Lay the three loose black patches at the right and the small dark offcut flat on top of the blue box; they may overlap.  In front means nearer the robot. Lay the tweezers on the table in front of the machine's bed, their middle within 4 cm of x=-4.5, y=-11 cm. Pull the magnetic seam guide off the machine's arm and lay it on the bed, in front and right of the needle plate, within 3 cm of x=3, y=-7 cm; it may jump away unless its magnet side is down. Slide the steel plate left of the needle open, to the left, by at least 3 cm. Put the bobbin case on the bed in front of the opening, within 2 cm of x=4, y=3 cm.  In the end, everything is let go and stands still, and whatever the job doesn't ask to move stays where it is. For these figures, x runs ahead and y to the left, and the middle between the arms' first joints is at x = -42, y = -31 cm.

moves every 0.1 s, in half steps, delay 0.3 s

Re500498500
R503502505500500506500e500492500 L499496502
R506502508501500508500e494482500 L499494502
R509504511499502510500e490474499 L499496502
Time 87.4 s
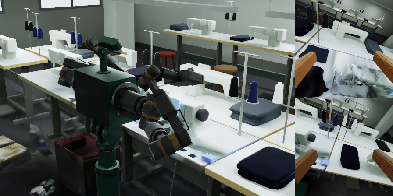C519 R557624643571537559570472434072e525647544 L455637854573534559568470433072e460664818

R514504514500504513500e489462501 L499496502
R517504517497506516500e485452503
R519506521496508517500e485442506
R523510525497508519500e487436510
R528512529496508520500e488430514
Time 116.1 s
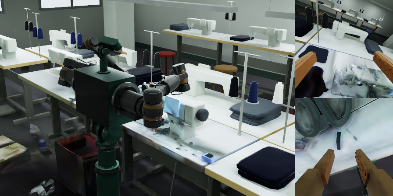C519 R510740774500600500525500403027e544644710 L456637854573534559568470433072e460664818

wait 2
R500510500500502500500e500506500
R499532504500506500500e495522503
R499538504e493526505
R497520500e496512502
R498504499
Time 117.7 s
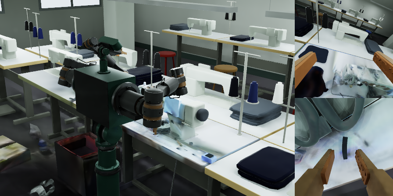C519 R509747776500600500520500402027e541649711 L456637854573534559568470433072e460664818

R499502502
R499502502
R500504500
R500504500
hold
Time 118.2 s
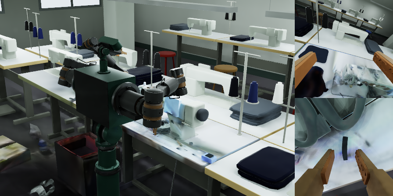C519 R509747776500600500520500402027e541650711 L456637854573534559568470433072e460664818

R500502500
R500504500
hold
R500502500
hold
hold
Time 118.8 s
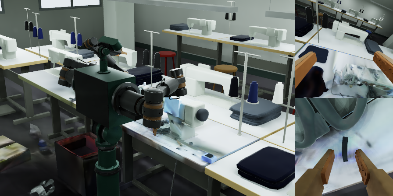C519 R509748776500600500520500402027e541650711 L456637854573534559568470433072e460664818

R500498500
R500496500
hold
R501498498500500500479
R500500500500500500479
R500500500500500500487
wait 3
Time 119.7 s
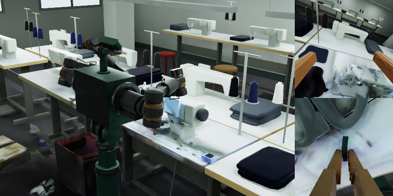C519 R509748776500600500520500402007e541650711 L456637854573534559568470433072e460664818

hold
R509474476500500500505
R519446453
R533440442
R535444433
R535446430
R535446430
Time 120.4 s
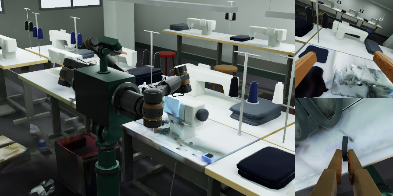C519 R510742770500600500521500402006e548644707 L456637854573534559568470433072e460664818

R535446430
R535446430
R534446432500498500500
R534446429
R521468460
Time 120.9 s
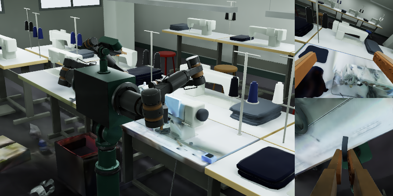C519 R519728751500600499521499402007e562629694 L456637854573534559568470433072e460664818

R508490491
hold
hold
hold
R507502498e505502494
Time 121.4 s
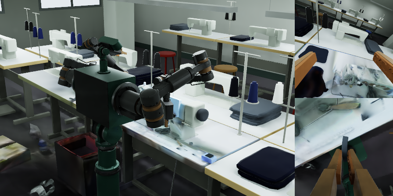C519 R525719740501600500522499402007e569621683 L456637854573534559568470433072e460664818

R529504493503496500500e518506479
R557508482504492501500e536512457
R581516469502488501500e550520437
R600522456502486501500e557528420
R611526442502484501500e561532402
R616532425502482501500e557536389
R614538411500482500500e549538379
R606542399500482500500e539538376
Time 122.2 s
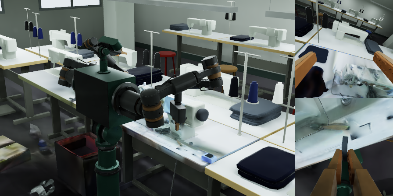C519 R544722733499600502532503405007e580626668 L456637854573534559568470433072e460664818

R596542392500484500500e527536374
R581540391498484499500e517532381
R565536398496486499500e507528396
R549530411497490500500e500522413
R532522430497492500500e497514432
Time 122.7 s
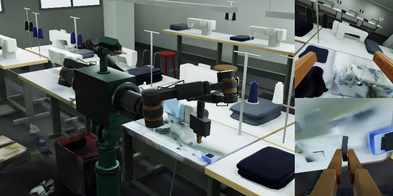C519 R570731712500600503548503412007e591634640 L456637854573534559568470433072e460664818

R518512457e498508462
R506506484e499504486
hold
hold
hold
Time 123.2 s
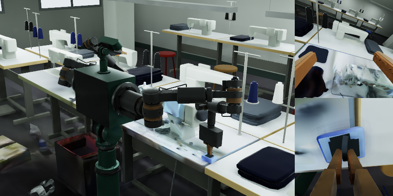C519 R582738691500600500556500417007e591639620 L456637854573534559568470433072e460664818

hold
R500500500500498500514
R500500500500498500511
R500500500500500500505
hold
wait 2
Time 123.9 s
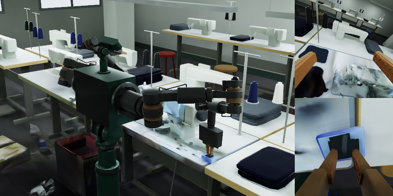C519 R581738691500600500556500417018e591639619 L456637854573534559568470433072e460664818

hold
R492472485
R482444469
R477434459
R475436455
R473438454
R473440454503498500500
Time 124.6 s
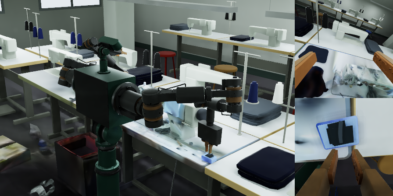C519 R579733688500600500557500418018e590637616 L456637854573534559568470433072e460664818

R485466474
R498490493
hold
hold
L498504506e497508503
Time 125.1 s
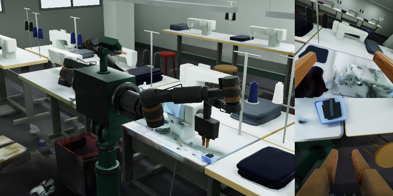C519 R573719676500600501557501418018e585630602 L456637854573534559568470433072e459664818

L495516525500494503500e491528511
L491532548501486508500e479558519
L486550567503482515500e465584526
L480566580503480518500e453604528
L474580590505480522500e434622526
L470592595505480528500e415634523
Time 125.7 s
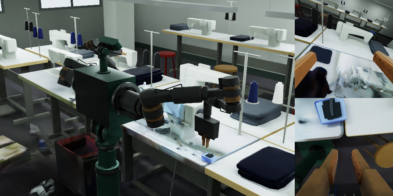C519 R573719676500600501557501418018e585630602 L455639859570535563571472436072e458669820

L466602594508480531500e396640515
L464612590510484532500e377640504
L462620580510490535500e362630494
L461622569510494535500e350614486
L462622557509498533500e345596479
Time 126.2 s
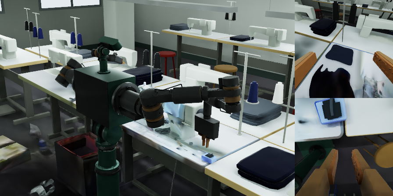C519 R573719676500600501557501418018e585630602 L447661885547542578586495450072e435704826

L464620546509504533500e344576474
L466614534506506531500e350556470
L468606523504508527500e363538471
L472594515503510521500e377524472
L475578508501508517500e400514476
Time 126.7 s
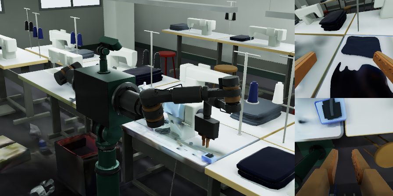C519 R573719676500600501557501418018e585630602 L439690901534545583584525452072e398730821

L480558502500506513500e429506485
L490534499499504507500e458502491
L494514500e484500497
L497504500
hold
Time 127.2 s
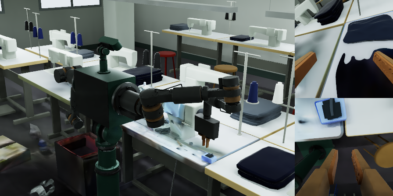C519 R573719676500600501557501418018e585630602 L434709904533548581576538447072e372735816

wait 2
L529508490498510499500e492498504
L601536454494534495500e469494508
L667576397483560489500e446490512
L686614335469574484500e429486513
L653630297456570484500e429482513
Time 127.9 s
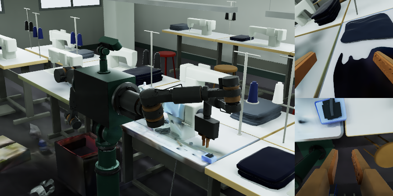C519 R573719676500600501557501418018e585630602 L439712902539549578572537441072e368735816

L598618303452554489500e440482512
L546576364468532494500e461486509
L513530448488512498500e483494504
L501506490
hold
